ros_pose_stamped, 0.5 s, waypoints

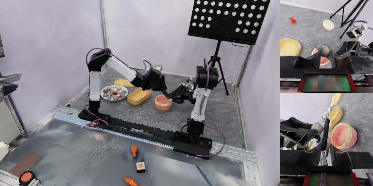R 244 -118 109, 28 95 -15, 40 -26 -88, 32. L 272 -69 152, 89 -30 -34, -21 -93 30, 33. Camera -778 -256 817, 79 26 -56, 32 -95 0
right_pose: {position: {x: 0.2439, y: -0.1182, z: 0.1093}, orientation: {x: -0.755, y: -0.069, z: -0.244, w: 0.605}}
right_gripper: {position: 0.0323}
left_pose: {position: {x: 0.2716, y: -0.0693, z: 0.1524}, orientation: {x: 0.818, y: -0.003, z: 0.545, w: 0.184}}
left_gripper: {position: 0.0333}

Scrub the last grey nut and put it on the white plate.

right_pose: {position: {x: 0.2428, y: -0.1170, z: 0.1095}, orientation: {x: -0.754, y: -0.069, z: -0.234, w: 0.610}}
right_gripper: {position: 0.0000}
left_pose: {position: {x: 0.3011, y: -0.0430, z: 0.1460}, orientation: {x: 0.826, y: 0.022, z: 0.540, w: 0.160}}
left_gripper: {position: 0.0000}
